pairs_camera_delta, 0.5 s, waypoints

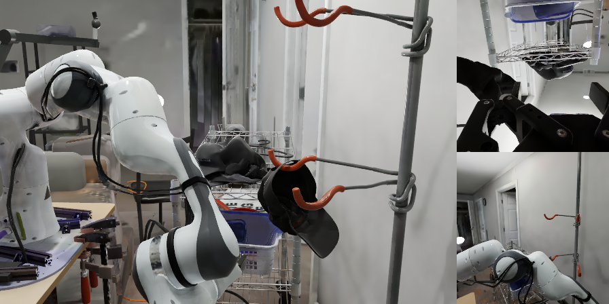R -26 221 1024, 17 -19 97, -98 -12 15, 88. Camera 417, 0 -97 -23

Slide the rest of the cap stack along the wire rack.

position x=-9 y=-1 z=+2 rotation rx=+0.1 ry=-2.4 rz=-0.4 grip=-1
